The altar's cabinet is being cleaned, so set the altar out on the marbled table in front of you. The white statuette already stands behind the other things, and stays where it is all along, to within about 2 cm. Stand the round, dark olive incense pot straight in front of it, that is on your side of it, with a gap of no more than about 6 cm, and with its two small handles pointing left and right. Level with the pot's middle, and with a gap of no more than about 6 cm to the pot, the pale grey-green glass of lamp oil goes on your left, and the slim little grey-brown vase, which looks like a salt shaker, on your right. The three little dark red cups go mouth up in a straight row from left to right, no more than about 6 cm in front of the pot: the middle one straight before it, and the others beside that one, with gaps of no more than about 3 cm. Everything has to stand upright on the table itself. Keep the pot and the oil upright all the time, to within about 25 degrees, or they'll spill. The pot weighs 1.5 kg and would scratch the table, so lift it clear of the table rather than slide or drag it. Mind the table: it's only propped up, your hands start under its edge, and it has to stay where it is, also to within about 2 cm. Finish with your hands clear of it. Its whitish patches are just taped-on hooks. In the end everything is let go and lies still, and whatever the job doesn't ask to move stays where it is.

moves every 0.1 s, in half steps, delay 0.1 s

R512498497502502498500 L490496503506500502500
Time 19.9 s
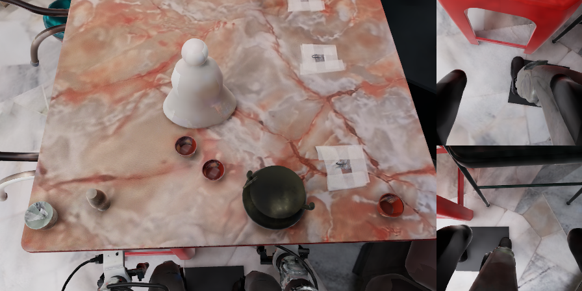C566 R538739286498586550600502499075e538657245 L439747268493592538598499519076e451658239

R523498491504502496500 L480492505510500507500
R528494494506504494500 L475488508511502509500
R530492498509504493500 L475486510513502509500
R530490498511504493500e508504474 L478486507513502509500
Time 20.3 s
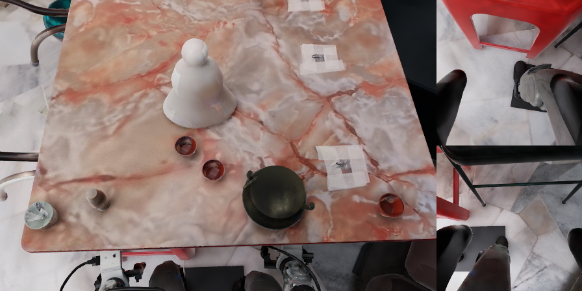C566 R542739283501585552600500498075e539657241 L436746269490590543598501520076e451658237

R530490494508504495500 L478486507513502509500
R533490490508504495500 L478486507513502509500
R533488492509504493500 L476482502513504509500
R531490490507502492500 L472480498513504511500
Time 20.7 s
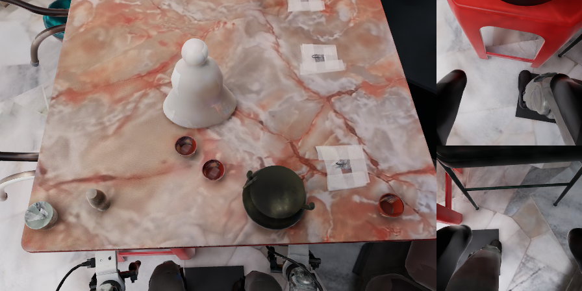C566 R547738281505583555600497495075e540658237 L432744269486586549598504520076e450659234

R529488488507502492500 L472476498513504511500
R529488488506502494500 L472474502513504511500
R529488486506504494500 L472472506513504511500
R521492491504502494500 L482480507510504507500
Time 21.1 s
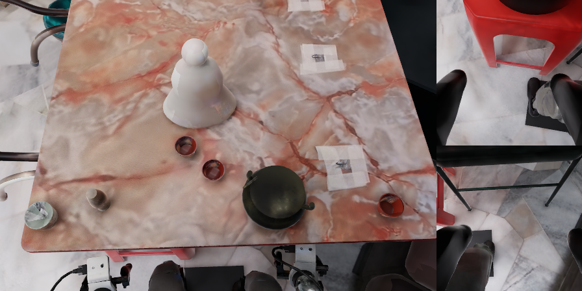C566 R551737278509581557600493494075e541658232 L427740268481581555598510519076e450659228

R517486491504500498500 L492484501506502504500
R517480487504498500500 L500484498504502500500
R515474485506496500500 L504482496
R513470487506496500500 L506482498504504498500
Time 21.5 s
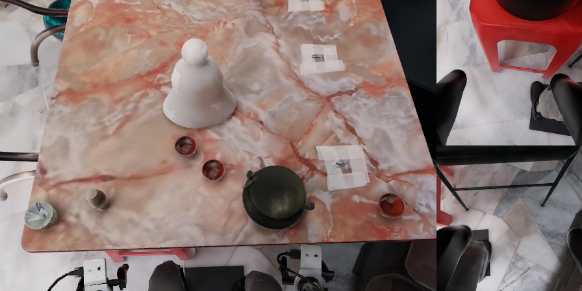C566 R553734275509580559600493494075e542657226 L426738267481580557598511518076e450658223

R513470487506496502500 L508482499
R515472489504496502500 L506484496
R513472491504496502500 L504484496502502498500
R513470489504498502500 L504484494
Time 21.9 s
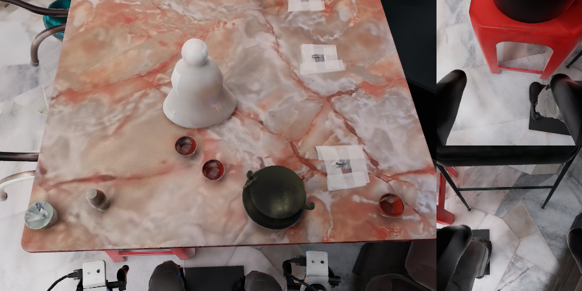C566 R554730272506579561600494498075e542656219 L428735266482579559598510516076e452658217

R513468487504498502500 L506484494504502496500
R513468487504498502500 L506484494
R513468489504496502500 L506484494502502498500
R513466487504496502500 L507484492502502498500
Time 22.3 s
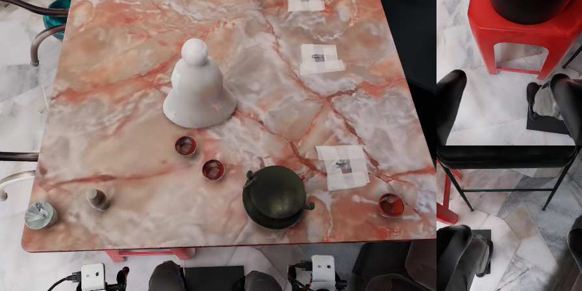C566 R556725270503578563600496500075e543654214 L429733265484578560599508515076e452657214

R513466487504496502500 L507484492
R513470489 L505486492502502498500
R513470491504498502500 L504484494502502498500
R513466491 L504482494502502496500
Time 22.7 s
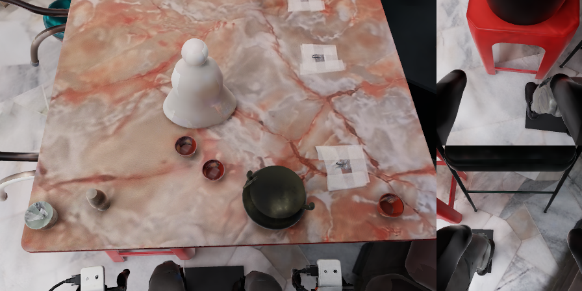C566 R556720268499577564600498503075e544651209 L430730264486578561599507514076e453656210

R515464491504500502500 L505480492
R514462493506500500500 L505480492502502498500
R514462493506498500500 L505478492502502498500
R514460493 L505480492502504496500
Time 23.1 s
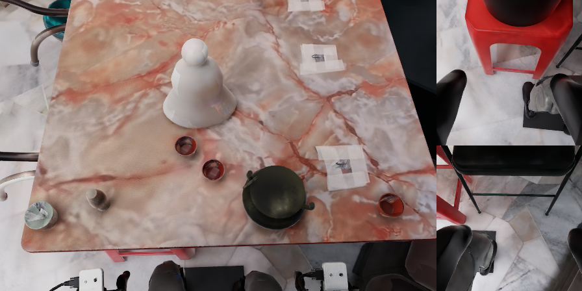C566 R557715266497575566600500505075e545649205 L431727262488577562599505513076e453654207

R516460493504498500500 L503478492
R514464493 L503480492
R514464495504500500500 L502480494502502498500
R514462495506500500500 L502480494
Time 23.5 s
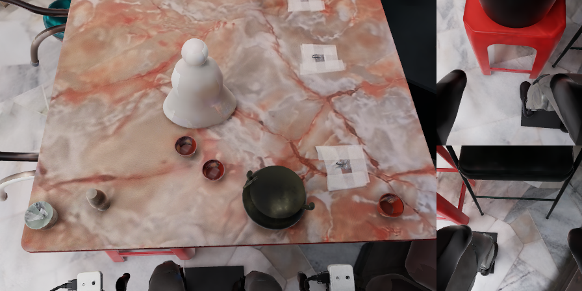C566 R557709266494574567600501507075e545646202 L432724261490577563599504511076e454653204

R516460495506500498500 L503478492502502498500
R514460497506500498500 L501478492
R514458499506498498500 L500476494502502498500
R514458497506498498500 L500476494
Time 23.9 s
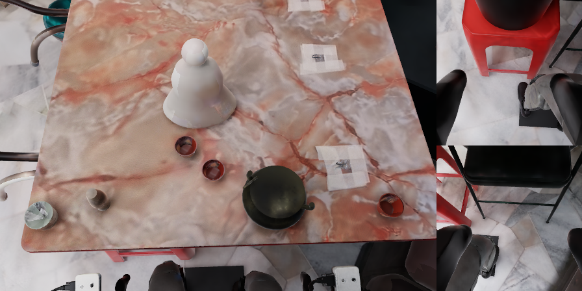C566 R558703266493571570600502509075e546644199 L433721260492576564599502510076e454651201

R516460497506500496500 L500476494502502498500
R514462497506500496500 L498478494
R512462499506498498500 L498478494502502498500
R512460499506498498500 L496478494
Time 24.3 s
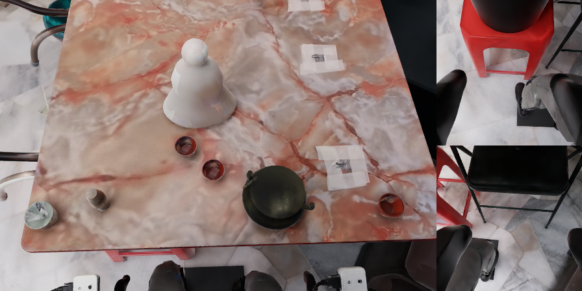C566 R558697266491569572599502511075e546641197 L434717260494576565600501508076e454649199

R510460499506496498500 L494476494
R510458499506496496500 L494476494502500500500
R510458501506496496500 L494474494502502500500
R510458501506498496500 L494474494
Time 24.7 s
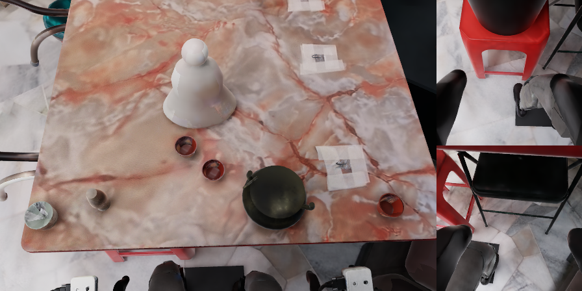C566 R558691266489566574599501514075e547639196 L434714259496575566600500507076e454648197

R510460501506498496500 L494474494502502500500
R508462501506498496500 L494478494
R506462502506494498500 L492476495504500500500
R504462504506492498500 L492474495
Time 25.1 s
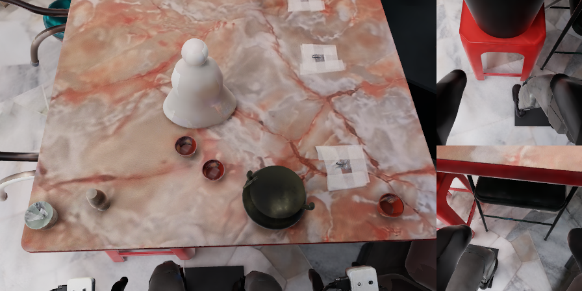C566 R557686267486563576599501517075e548637194 L434711259497574567600499506076e454646195

R502462506506492498500 L492474495504500500500
R500462506506492498500 L492474495
R500462504506492496500 L490474495504502502500
R500462504508492497500 L490472495
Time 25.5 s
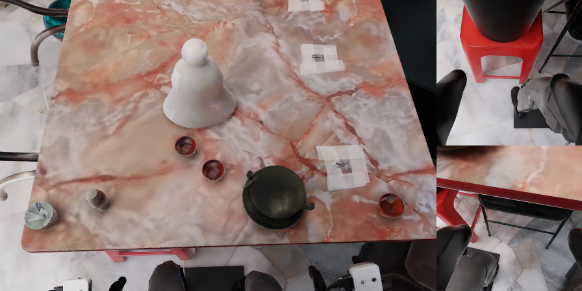C566 R556680269481560578597501523075e549635194 L434707259498573569600498505076e454644193

R500462506508490499500 L492472495504502502500
R504470504506494498500e516484497 L492478495
R501470508504494496500 L492478495
R497470512506492498500 L490474495504500502500
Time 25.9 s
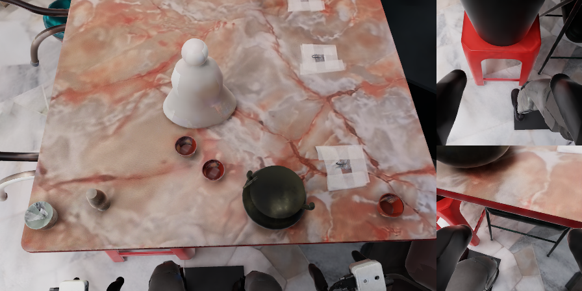C566 R555676270477557579596500528075e551634194 L434704259499571570600499504076e453642192

R495468514506490498500 L490472495
R497468514506490498500 L490472497506502502500
R495466516506490498500 L490470497506502502500
R495466516508490499500 L490470495
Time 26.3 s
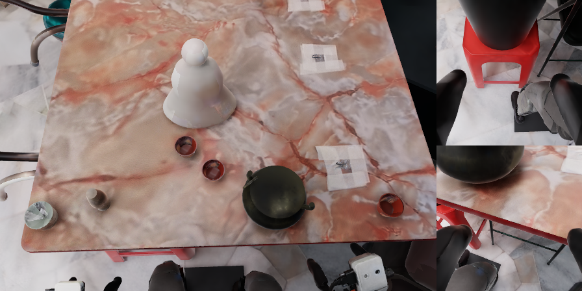C566 R553671273471554579594500535075e554633195 L433700259499570572600498502076e453641191

R495466516508492499500 L490470497504502502500
R495468516506492498500 L490472497
R495468518506490498500 L488474497504502502500
R495470518506490500500 L486476495
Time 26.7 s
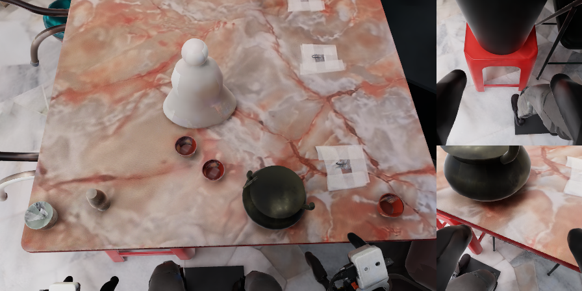C566 R550666276466550579591499541075e557633197 L433696259500568573600498501076e453639189

R493470518506492500500 L486476497504502504500
R493470518504492498500 L486474497
R493470518506492498500 L488472497
R493470518506490498500 L488472497502502502500
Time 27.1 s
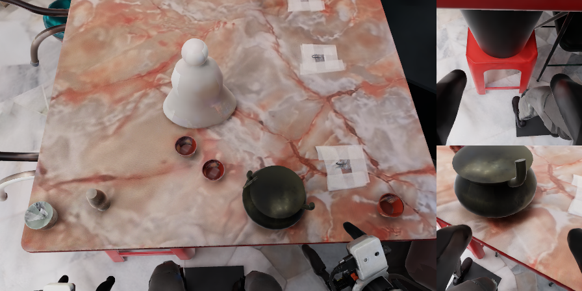C566 R548662280460547578588499547075e560634199 L431692259501567575600499500076e452638189

R495474514504492498500 L488478495
R493474516504492498500 L486480497502502502500
R491474515504494500500 L484480497500502504500
R491474517504494500500 L482478497500504504500
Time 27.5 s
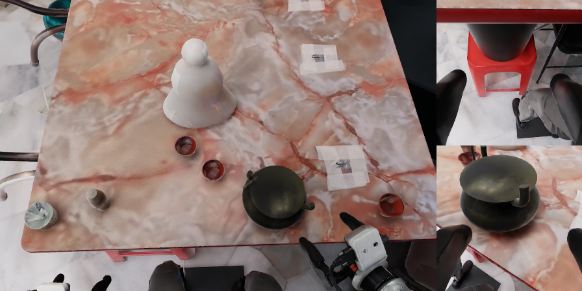C566 R545658283454545577586498552075e563634203 L430689260502566575600499498076e451636188

R489474517504492498500 L482478497
R489474519504492498500 L482478497500504502500
R489474519504492498500e525488522 L482478497
R491474519504492498500e524486524 L480478497500504504500
